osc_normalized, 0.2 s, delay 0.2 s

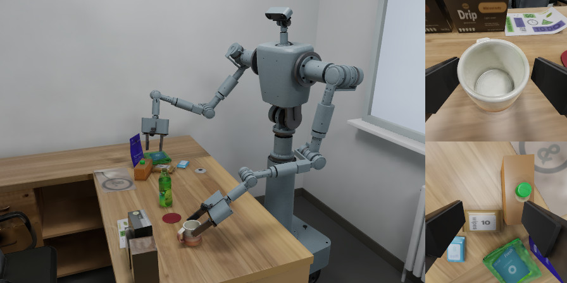R 565 -415 160, 18 18 -97, 73 -69 1, 73. L 685 282 68, 78 -23 -58, -28 -96 0, 88. Base. Camera 1303 1474 934, -48 -81 -34, -86 51 0

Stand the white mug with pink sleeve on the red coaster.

[0.000, 0.000, 0.000, 0.000, 0.000, 0.000, -0.68, 0.006, 0.003, 0.001, 0.006, -0.001, -0.006, -0.83, 0.000, 0.000, 0.000]
